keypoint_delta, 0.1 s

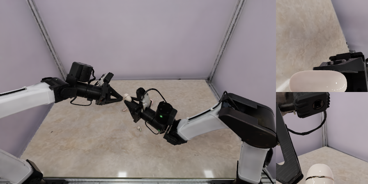R -49 445 440, -76 -13 63, 63 5 77, 23. L -90 424 436, 86 48 17, 51 -78 -36, 7. Camera 674, -1 67 75, 100 2 0

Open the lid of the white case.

R500500500514501518486499482 L511502511498504502502497499
